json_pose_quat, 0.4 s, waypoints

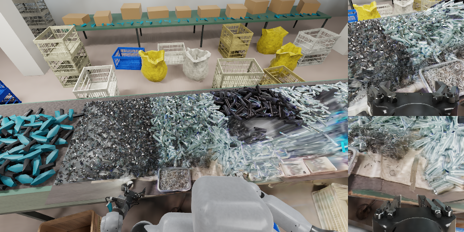R 371 -260 120, 47 15 -87, 30 -95 0, 34. L 309 328 192, 80 -21 -56, -26 -96 -2, 88. Camera -48 77 1264, 67 3 -74, 4 -100 -1
{"right": {"position": [0.371, -0.260, 0.120], "rotation": [0.038, -0.956, -0.147, -0.251], "gripper": 0.034}, "left": {"position": [0.309, 0.328, 0.192], "rotation": [0.055, 0.875, -0.122, 0.465], "gripper": 0.088}}

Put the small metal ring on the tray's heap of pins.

{"right": {"position": [0.424, -0.218, 0.090], "rotation": [0.018, -0.975, -0.176, -0.132]}}
